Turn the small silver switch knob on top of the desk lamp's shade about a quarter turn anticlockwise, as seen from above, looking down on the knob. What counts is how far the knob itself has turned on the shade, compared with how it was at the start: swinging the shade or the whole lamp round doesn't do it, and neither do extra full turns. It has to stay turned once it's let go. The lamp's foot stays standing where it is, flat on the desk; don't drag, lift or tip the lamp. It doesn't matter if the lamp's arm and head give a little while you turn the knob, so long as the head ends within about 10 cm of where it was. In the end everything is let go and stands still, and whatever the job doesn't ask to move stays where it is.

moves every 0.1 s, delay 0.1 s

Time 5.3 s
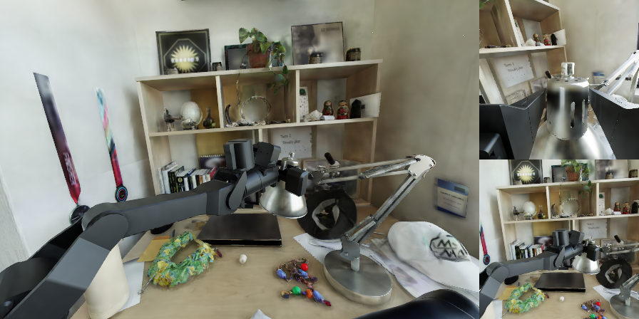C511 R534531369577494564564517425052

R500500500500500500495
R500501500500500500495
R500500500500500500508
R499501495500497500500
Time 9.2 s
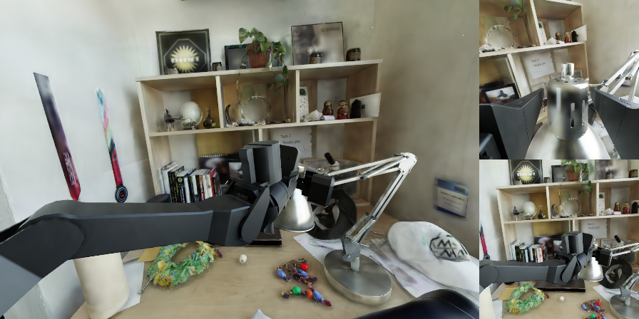C511 R533530354554494584583519448071

hold
hold
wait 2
R502496501498507500500
R503491501497514500500
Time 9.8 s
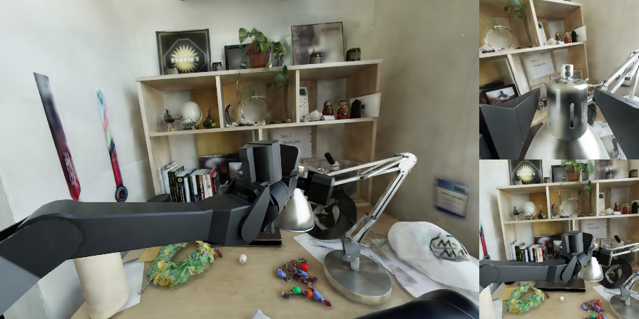C511 R534531354556495582582518445069

R504488501497518501500
R504486500498518501500
R504488500497518501500
R504488500497518500500
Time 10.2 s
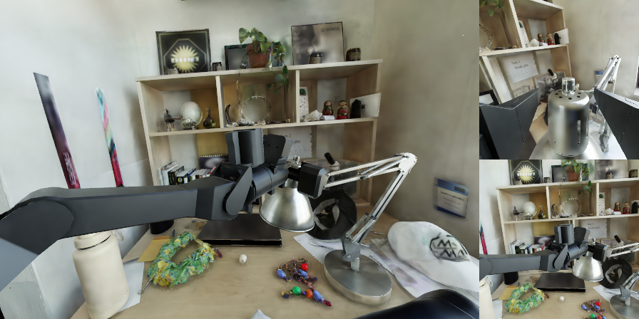C511 R535525355575498566566516426069

R504489500497518501500
R504488499497518501500
R502493499498511501500
R501497499499504500500
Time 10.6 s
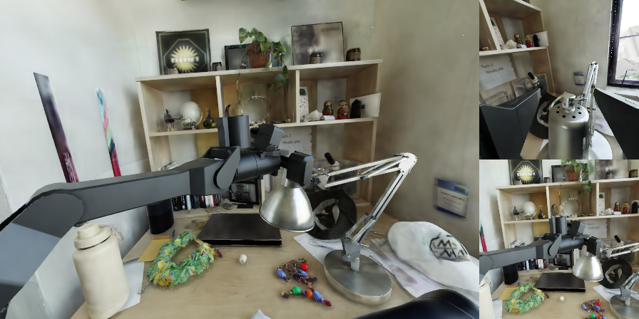C511 R536522356587501549549513414069

hold
hold
hold
hold
